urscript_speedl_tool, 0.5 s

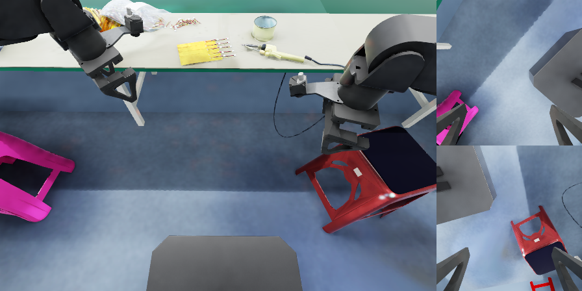R 221 320 225, 0 100 0, 28 0 96, 99. L -215 302 332, 11 99 10, 65 0 -76, 99. Base. Camera 426, 0 86 50, 100 0 0

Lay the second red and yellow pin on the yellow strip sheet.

speedl(in_tool([0.000, 0.000, 0.000, 0.00, 0.00, 0.00]), a=5) # right
rq_move(1) # right
speedl(in_tool([0.000, 0.000, 0.000, 0.00, 0.00, 0.00]), a=5) # left
rq_move(2) # left
set_base([0.048, 0.000, 0.000])
